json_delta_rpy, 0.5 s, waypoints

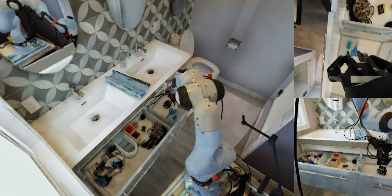R 461 -342 -75, -12 8 -99, 94 34 -8, 34. Camera -9 426 1043, 48 -43 -76, -67 -74 0

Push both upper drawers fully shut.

{"arm": {"position": {"x": -94.2, "y": 58.6, "z": 50.5}, "rotation": {"roll": -0.7, "pitch": -15.7, "yaw": 37.0}, "grip": 0.79}}
